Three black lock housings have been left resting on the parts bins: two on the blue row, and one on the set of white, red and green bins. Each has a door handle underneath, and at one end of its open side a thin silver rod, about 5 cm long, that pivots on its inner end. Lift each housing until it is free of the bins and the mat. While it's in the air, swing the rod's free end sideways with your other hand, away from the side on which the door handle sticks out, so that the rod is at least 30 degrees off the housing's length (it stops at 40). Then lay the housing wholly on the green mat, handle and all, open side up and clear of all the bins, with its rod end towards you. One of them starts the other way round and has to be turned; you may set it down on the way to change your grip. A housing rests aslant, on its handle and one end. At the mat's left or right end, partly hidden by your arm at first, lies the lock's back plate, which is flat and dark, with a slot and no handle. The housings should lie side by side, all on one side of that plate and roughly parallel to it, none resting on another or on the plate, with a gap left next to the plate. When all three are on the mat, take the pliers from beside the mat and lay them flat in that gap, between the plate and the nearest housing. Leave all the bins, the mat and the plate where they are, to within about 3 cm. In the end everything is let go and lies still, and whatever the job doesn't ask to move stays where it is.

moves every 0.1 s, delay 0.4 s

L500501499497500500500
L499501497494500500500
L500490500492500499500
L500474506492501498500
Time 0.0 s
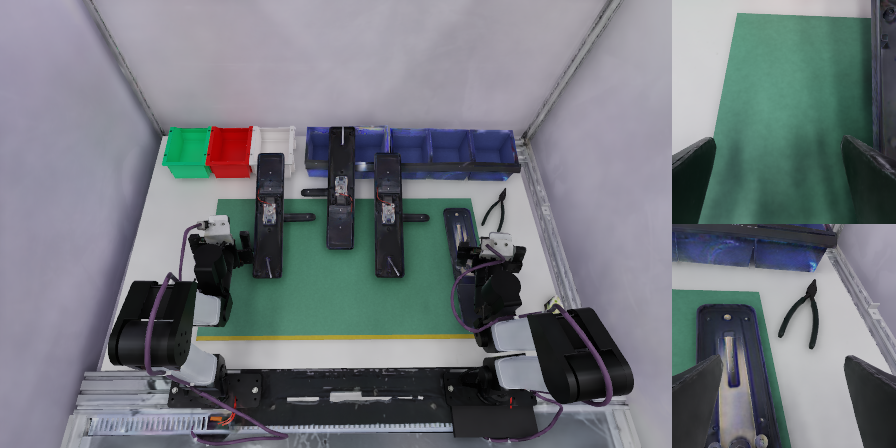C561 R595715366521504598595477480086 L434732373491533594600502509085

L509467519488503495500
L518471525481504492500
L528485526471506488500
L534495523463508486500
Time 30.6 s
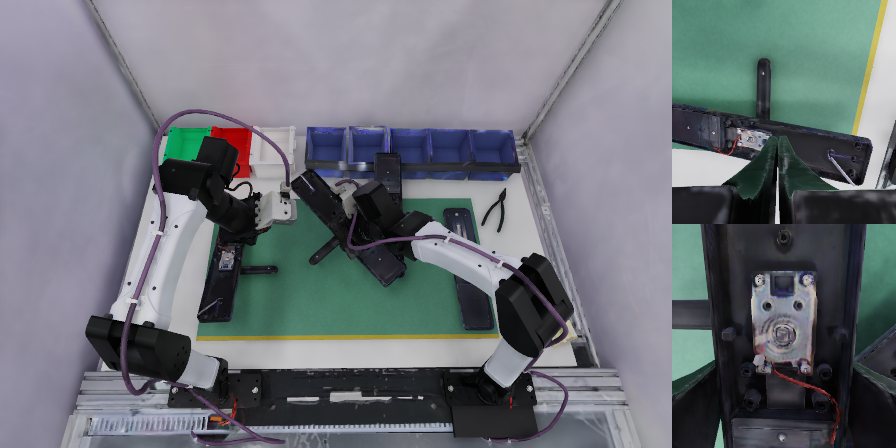C561 R513718363450575543566501575075 L462686347546589506510502400000

R484488464502471512490 L504502501501499500500
R482487467502474512490 L509505503502498500500
R479481476503479514490 L516510501
R476477483504484515490 L523514501
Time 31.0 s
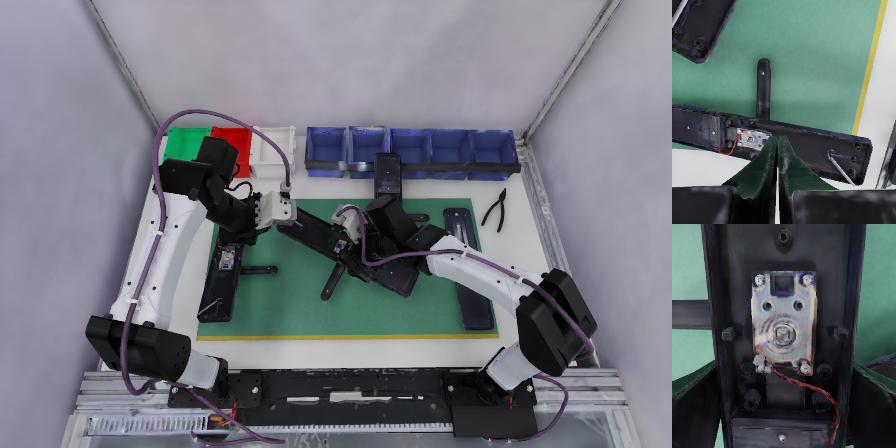C561 R515720350439576524539503592075 L462686347546589506510502400000

R476475489503487516490 L520513500501499500500
R477475492503490516490 L515510501
R478475493503491516490 L508504504
R478476494502492516490 L504501504
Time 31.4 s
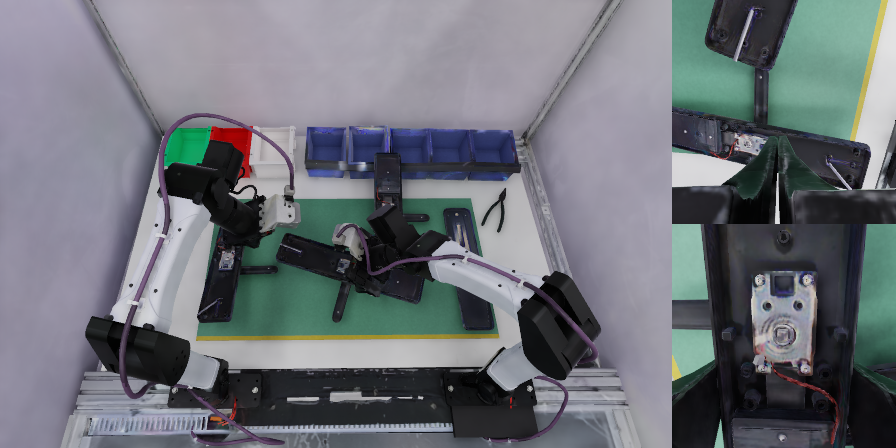C561 R516724343439578513525504597075 L465689346546589505509501400000

R478476494502492516490 L503498504
R478476494502492516490 L502498504
R478477495502493515490 L502499503
R479479497502493514490 L502499503
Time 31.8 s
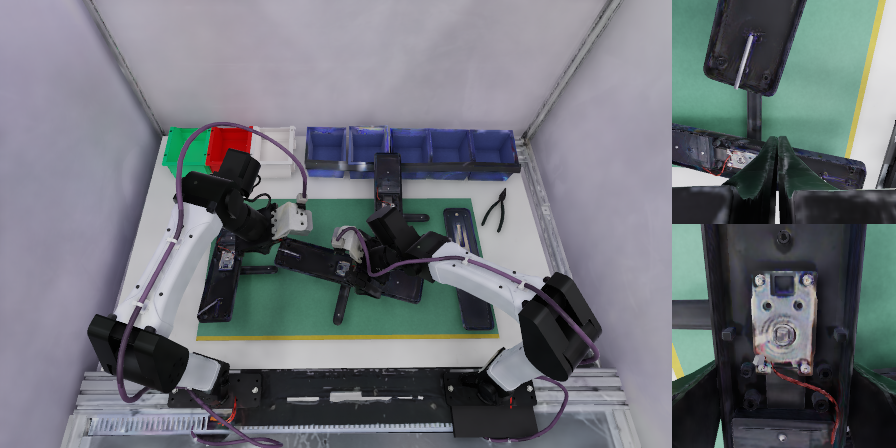C561 R516723343438578512523503597075 L469692345545589505510501400000

R480484500502494512490 L502499503
R483489501502496509490 L501499502
R488493501501497506490
R492496501501498504490
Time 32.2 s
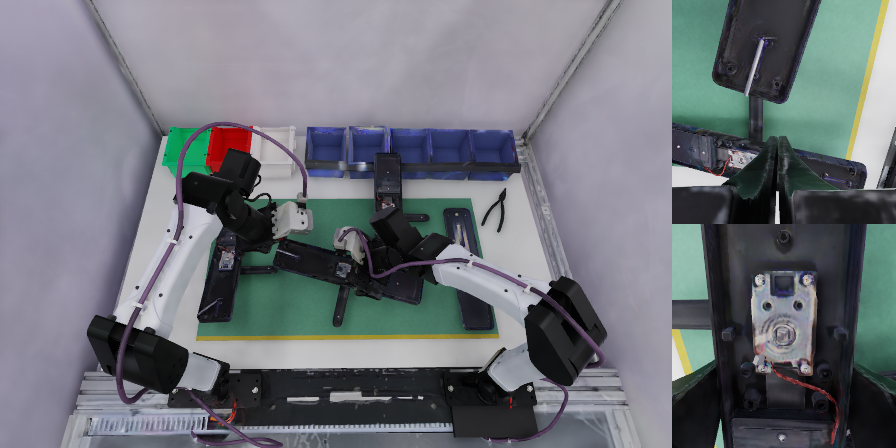C561 R514720341433573510520505598075 L469691346545589506511502401000

R496498501
R498500501
hold
R501502501
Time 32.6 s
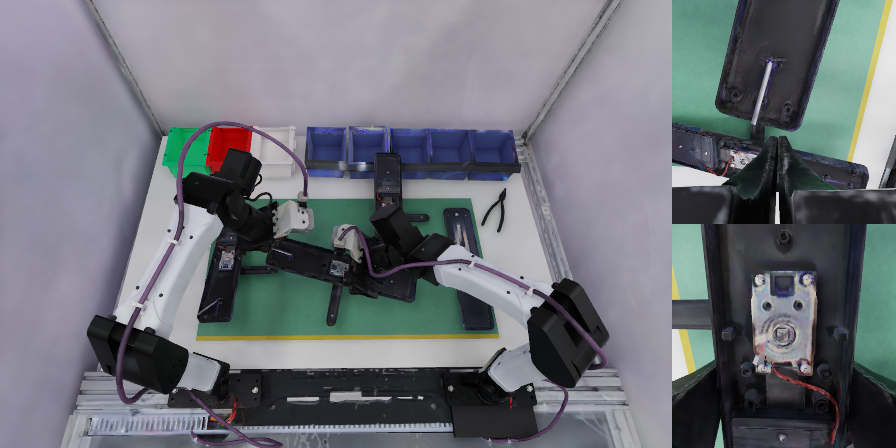C561 R511717341428569509516505599075 L469691346545589507511502401000

R501502501
R501502501
R501502501 L503501502501501499500
R501502501 L507503504
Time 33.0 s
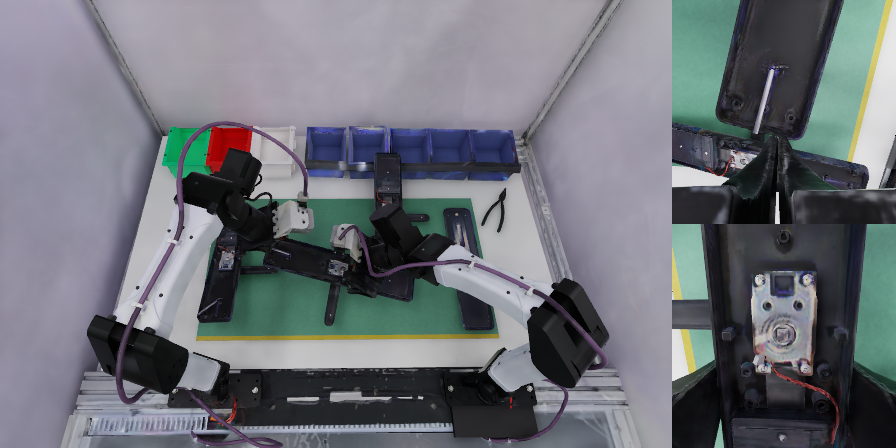C561 R510717341427568509516505599075 L469691346545589507511502401000

R501502501 L511510505502501498500
R501502501 L513517505
R501502501 L507525503
R501502501 L501527503
R501502501 L500520510500500499500
R501502501 L501512517
L504504525
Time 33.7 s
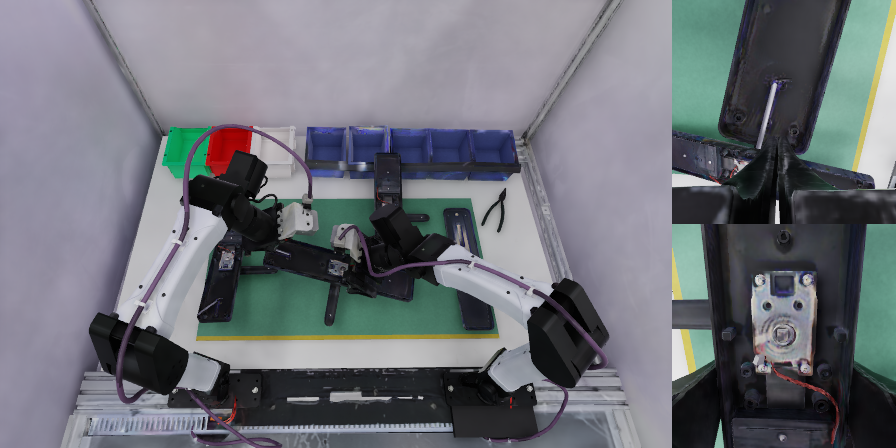C561 R510717341427568509516505599075 L472695347546588507509503400000

L504504531
L505501534500500499500
L505498534
L505491522
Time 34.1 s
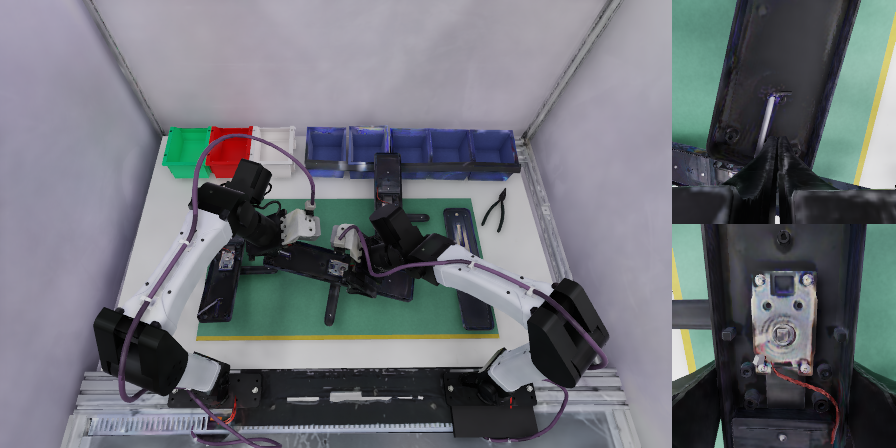C561 R510717341427568509516505599075 L472701348546589506510501400000

R499501498 L506483512
R497501496 L506477505502501498500
R497501496 L506475501
R498501497 L504481498
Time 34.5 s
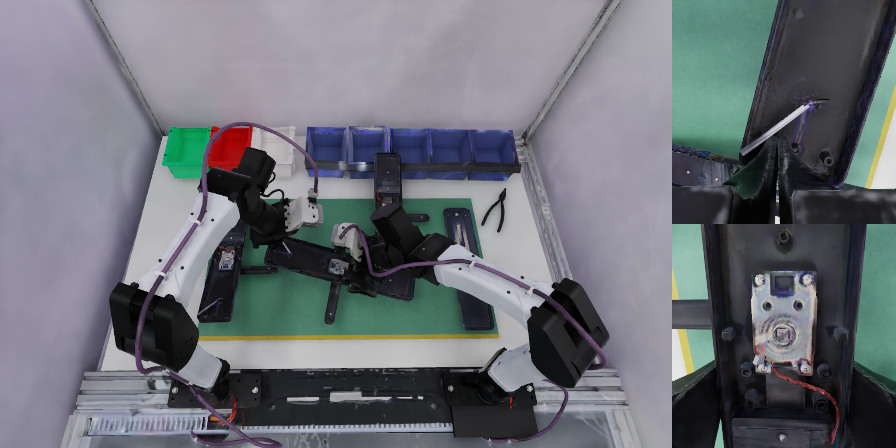C561 R511717343428569510518504598075 L473701355545589504511499401000

R499500498 L504487496499501499500
L503494496
L502497497
L502497498
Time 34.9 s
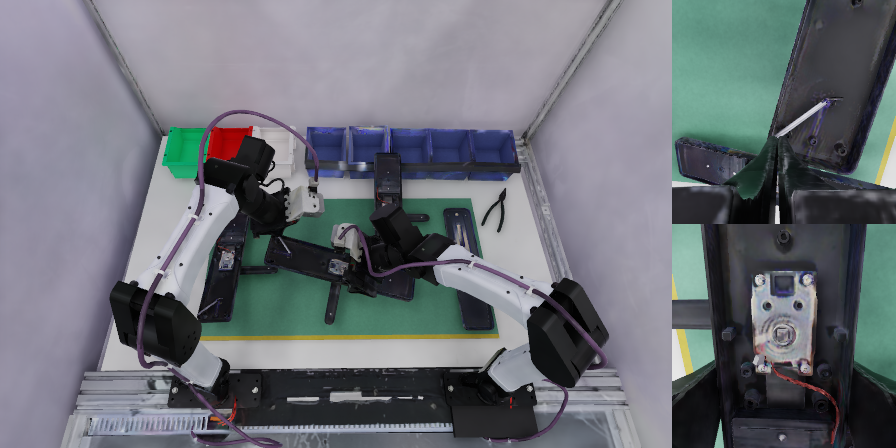C561 R511717342428569509516504599075 L474694358546588509510504401000

L501497498
L502497498
L502497498
L502497499
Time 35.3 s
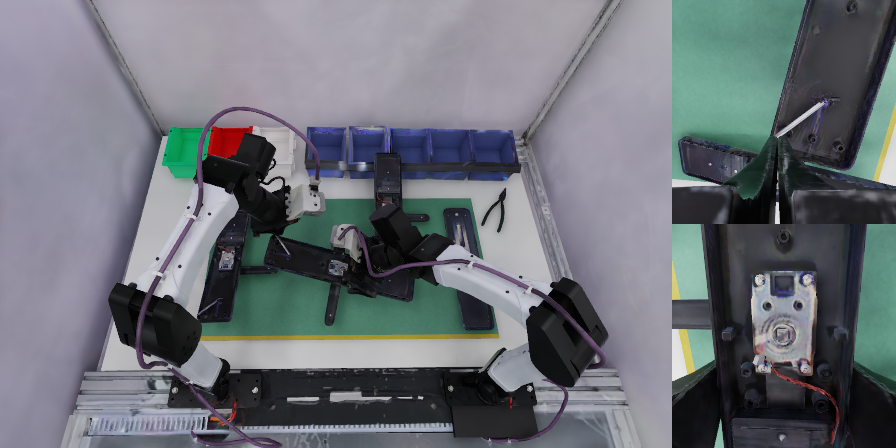C561 R510717341428569509516504599075 L474693357546588508510504401000

L502498499
L501500500
L501502500
L501502500
L501502500
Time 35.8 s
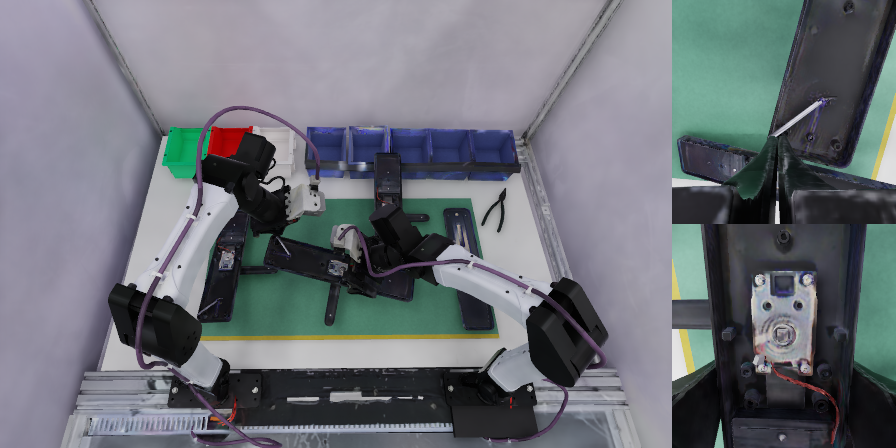C561 R510717341428568509516505599075 L474692357546588508510504401000

hold
hold
hold
hold
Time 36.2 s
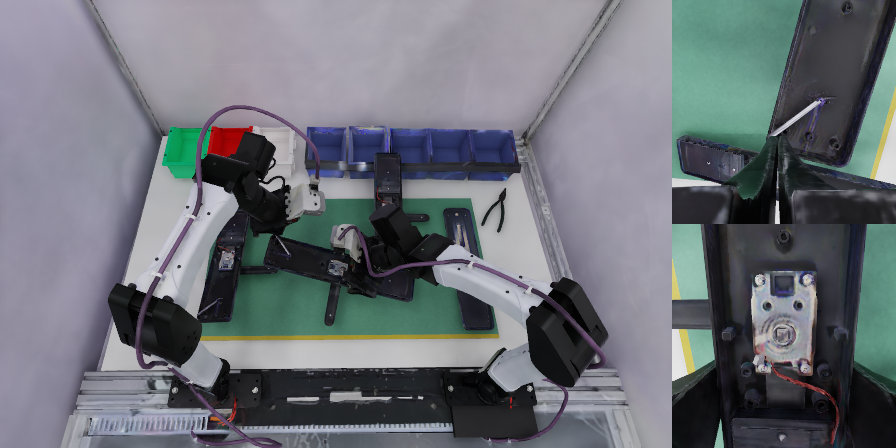C561 R510717341428568509516505599075 L475692357547588507510503401000

R498500503 L498494501499500500540
R496500506500498500490 L496488501499499500540
R489500514499497499490 L493485503501493499540
R483500523499495499490 L489486504502487498540
